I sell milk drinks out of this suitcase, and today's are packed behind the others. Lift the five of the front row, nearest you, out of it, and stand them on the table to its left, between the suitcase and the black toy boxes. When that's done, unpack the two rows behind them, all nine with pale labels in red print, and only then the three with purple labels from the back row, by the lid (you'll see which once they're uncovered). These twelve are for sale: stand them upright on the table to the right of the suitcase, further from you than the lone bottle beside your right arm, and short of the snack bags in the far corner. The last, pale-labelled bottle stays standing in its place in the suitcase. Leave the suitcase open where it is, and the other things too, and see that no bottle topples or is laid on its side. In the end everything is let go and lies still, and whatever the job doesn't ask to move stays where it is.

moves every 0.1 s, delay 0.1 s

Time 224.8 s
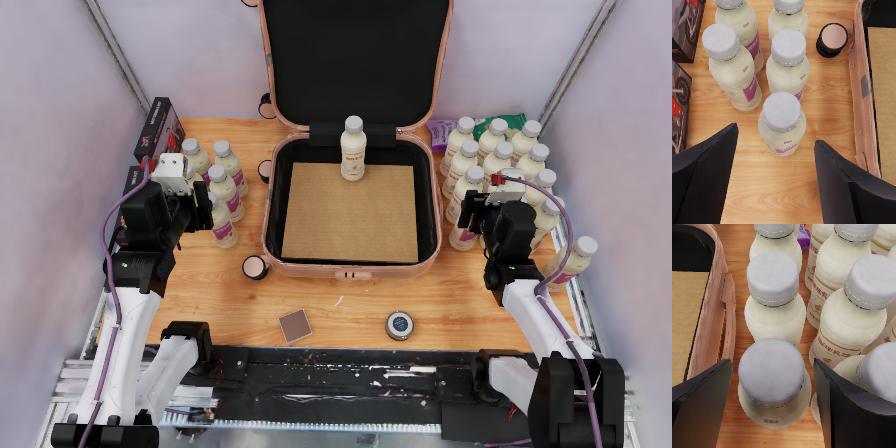C559 R575697385501525597600500499058 L424681375504539592600501495056

R501497501
R500496501
R500488498
R500479494
R500466485
R500453479
R500452475
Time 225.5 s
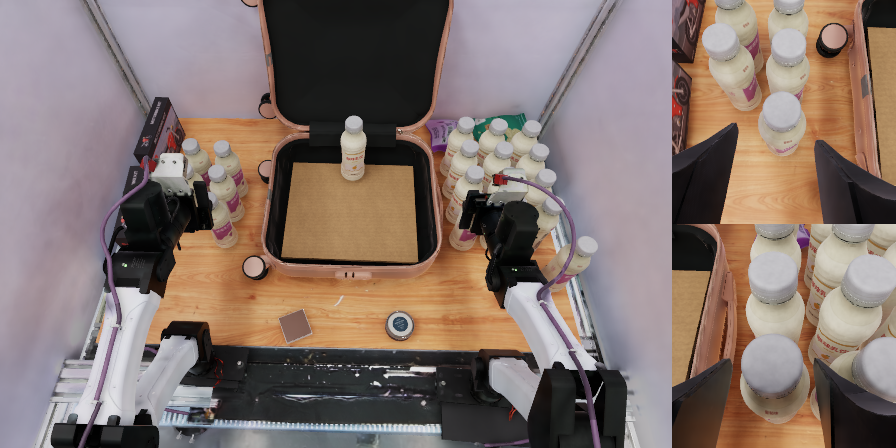C559 R575693383501524597600500499058 L424681375504539592600501495056

R500462472
R500482474495501500500
R500494477494501501500
R500499485494501501500
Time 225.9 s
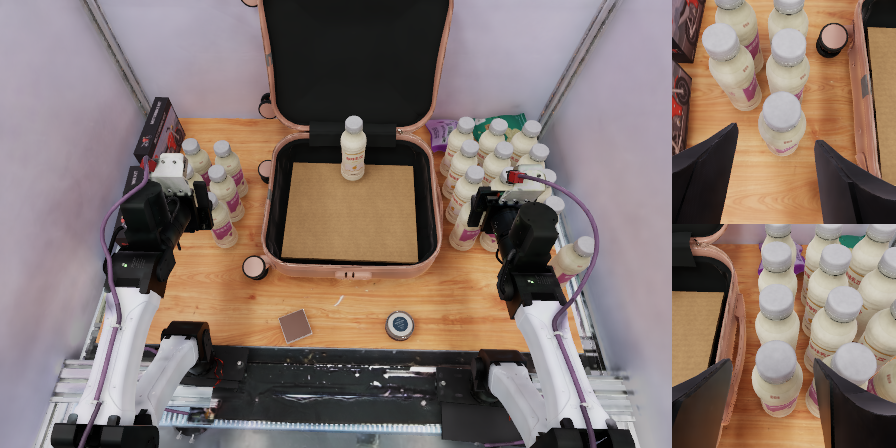C559 R575680376501519598600500499058 L424681375504539592600501495056

R499499491496500501500
R500497496
R500494498
R500492498
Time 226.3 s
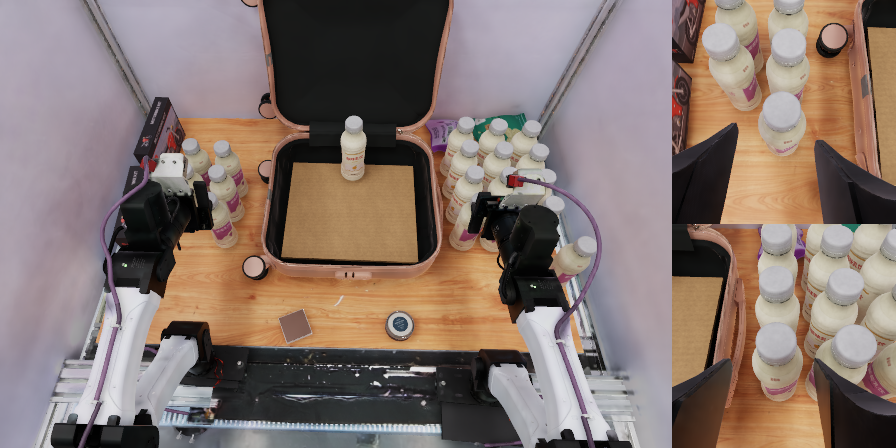C559 R575682373501524597600500499058 L424681375504539592600501495056

R500492499
R500492499
R500494499
R500497499
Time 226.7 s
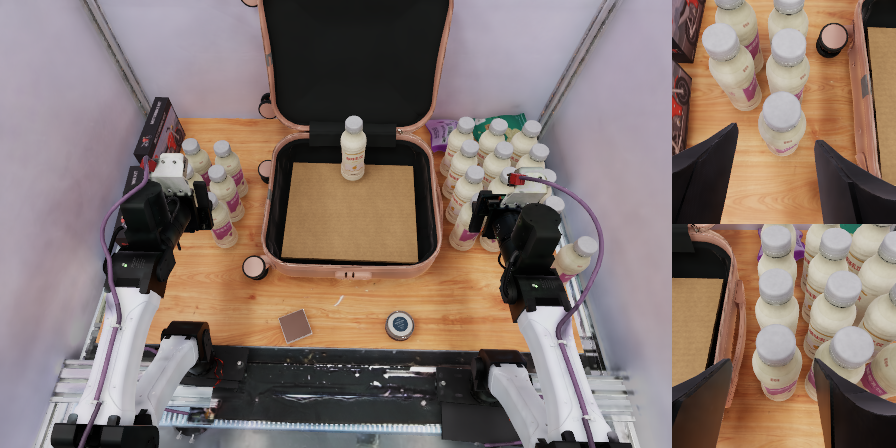C559 R575680373502524597600500498058 L424681375504539592600501495056

hold
hold
hold
hold
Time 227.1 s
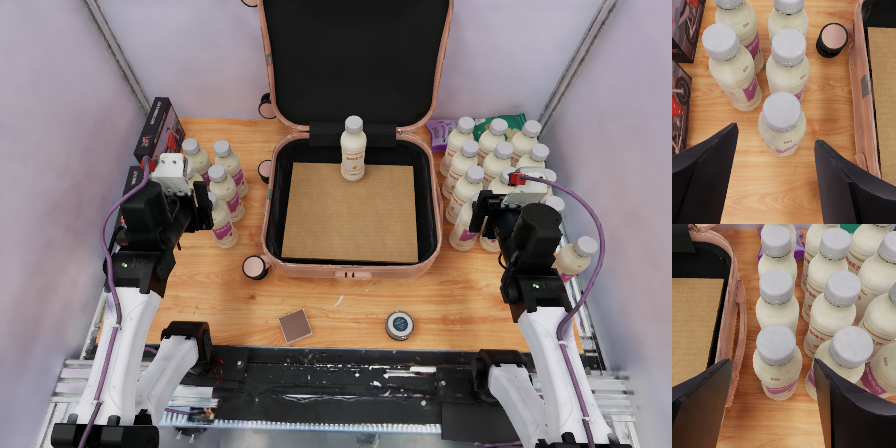C559 R575680373502524597600500498058 L424681375504539592600501495056

hold
hold
hold
hold
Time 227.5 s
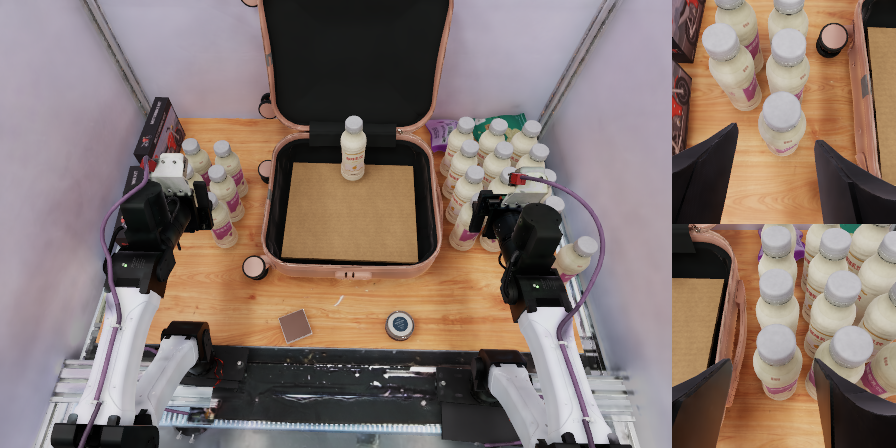C559 R575680373502524597600500498058 L424681375504539592600501495056

hold
hold
hold
hold
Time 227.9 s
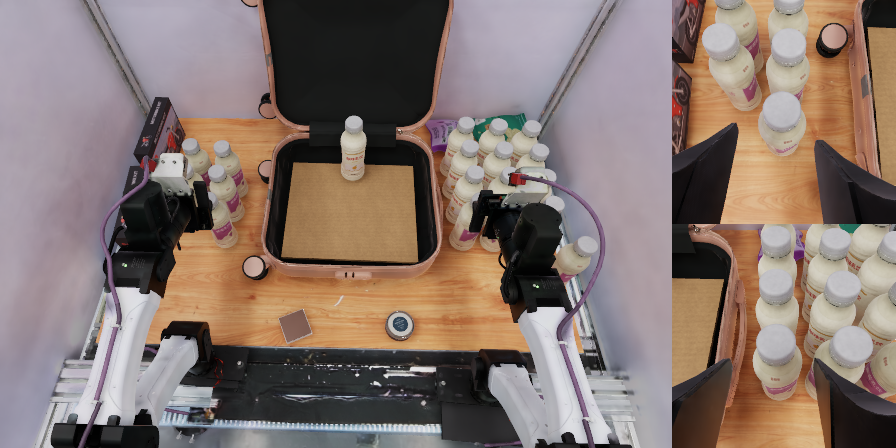C559 R575680373502524597600500498058 L424681375504539592600501495056

hold
hold
hold
hold
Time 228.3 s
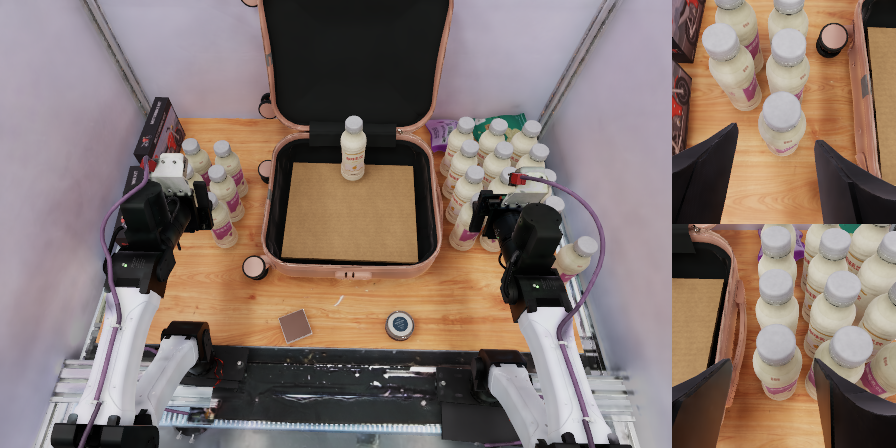C559 R575680373502524597600500498058 L424681375504539592600501495056

done
